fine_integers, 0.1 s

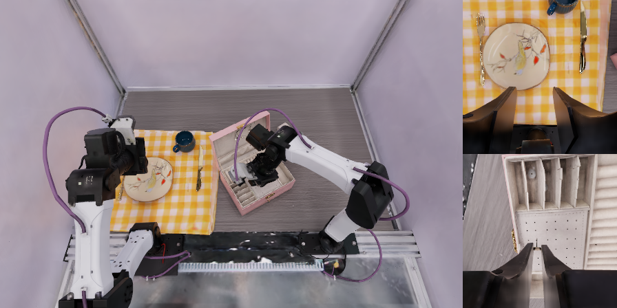R 179 -70 136, -20 35 -91, 90 43 -4, 9. L 195 309 284, 74 0 -68, 0 -100 0, 40. Camera -168 20 947, 50 1 -87, 0 -100 -1
17941,-6976,13587,-14790,-23276,-2703,898,19475,30884,28378,28745,49,12641,3964

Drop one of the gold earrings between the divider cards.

17226,-588,13156,-13757,-22832,-3641,0,19475,30884,28378,28752,45,12621,4000
